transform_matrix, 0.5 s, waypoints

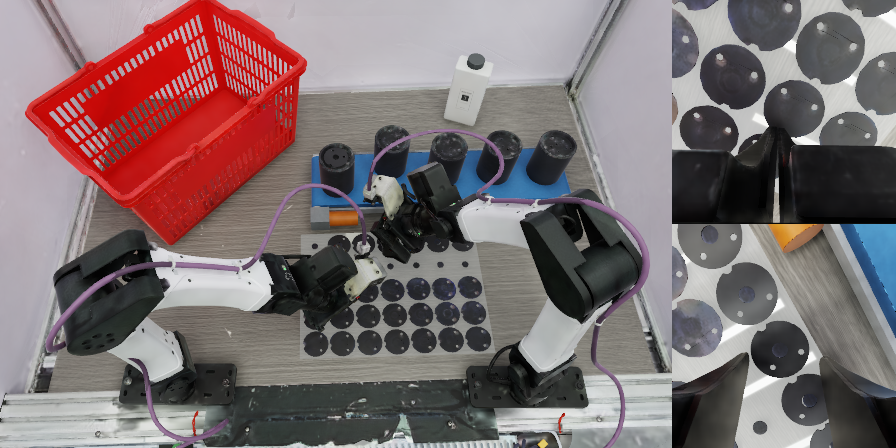R 291 -87 22, 30 57 -77, 88 -47 0, 58. L 136 37 22, 25 -42 -88, -86 -50 -1, 0. Camera -201 4 945, 50 3 -87, 1 -100 -2
right matrix: 0.361 0.883 0.300 0.291 0.678 -0.469 0.565 -0.087 0.640 -0.001 -0.768 0.022; gripper: 0.058
left matrix: 0.436 -0.865 0.249 0.136 -0.759 -0.502 -0.415 0.037 0.484 -0.008 -0.875 0.022; gripper: 0.000

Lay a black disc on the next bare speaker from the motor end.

right matrix: 0.382 0.881 0.279 0.288 0.689 -0.473 0.549 -0.085 0.615 -0.018 -0.788 0.017; gripper: 0.059
left matrix: 0.438 -0.869 0.228 0.132 -0.775 -0.494 -0.393 0.042 0.455 -0.005 -0.891 0.014
